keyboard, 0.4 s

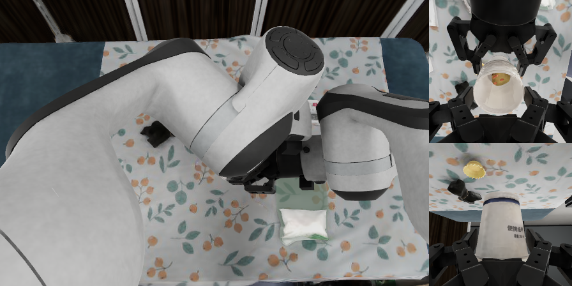R 44 676 214, -88 47 8, -9 0 -100, 66. L 37 604 215, -15 99 0, -3 0 -100, 71. Camera 837, 0 93 36, 100 0 0

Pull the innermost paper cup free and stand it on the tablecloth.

L> r44 w1
